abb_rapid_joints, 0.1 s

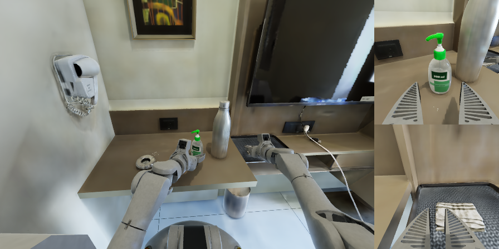R joints -63 -12 7 -71 2 -31 13, 531 -359 -12, 88 1 -48, 1 -100 1, 35. L joints 88 0 20 -120 3 51 -2, 371 -4 69, 85 -32 -41, -35 -94 0, 98. Base. Camera -242 26 555, 89 1 -46, 0 -100 0
T_ROB_R: MoveAbsJ [-63.4,-12.0,6.7,-70.9,2.4,-31.3,12.6], vmax, fine, tool0;
T_ROB_R: g_MoveTo 34.8;
T_ROB_L: MoveAbsJ [88.0,-0.1,20.1,-119.8,2.6,50.8,-1.7], vmax, fine, tool0;
T_ROB_L: g_MoveTo 97.8;
Set_base [0.0,0.0,0.0];

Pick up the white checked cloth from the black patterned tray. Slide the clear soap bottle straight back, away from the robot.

T_ROB_R: MoveAbsJ [-59.3,-11.5,6.1,-60.6,2.0,-24.8,12.4], vmax, fine, tool0;
T_ROB_R: g_MoveTo 35.1;
T_ROB_L: MoveAbsJ [84.8,-1.3,20.1,-114.7,2.5,49.2,-1.5], vmax, fine, tool0;
Set_base [-0.2,0.0,0.0];
